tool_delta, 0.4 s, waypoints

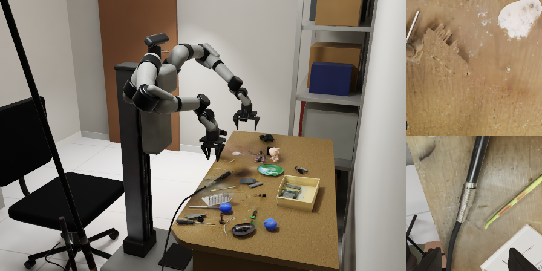R 43 689 1599, 2 100 -1, 89 -2 -45, 42. L 228 688 1994, 1 100 0, -96 1 27, 89. Camera 821, 0 34 94, 100 0 0

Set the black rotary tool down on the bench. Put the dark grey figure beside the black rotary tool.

R539501541501500518499 L353427513498500486500
